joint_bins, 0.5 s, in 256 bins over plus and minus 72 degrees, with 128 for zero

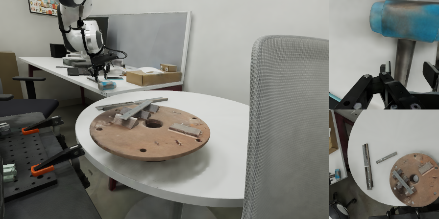R joints 39 65 20 -65 -34 143 -28, 511 654 50, 23 19 -95, -96 -11 -26, 49. Camera 150 -499 298, 57 75 -34, 81 -58 9

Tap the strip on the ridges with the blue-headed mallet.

129 132 128 131 128 128 128 147
